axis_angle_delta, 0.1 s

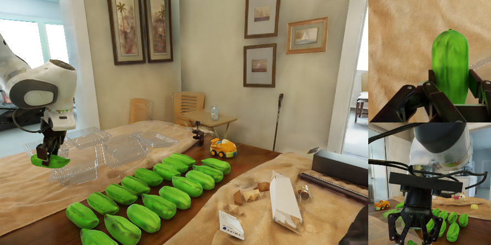R 339 413 111, -16 36 -92, 68 71 16, 47. Camera 201 -448 435, 64 72 -27, 75 -66 -2

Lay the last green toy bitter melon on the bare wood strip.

position: -1.6 -6.2 0.8; rotation: -0.45 0.27 -0.85 8.2; gripper: 0.8
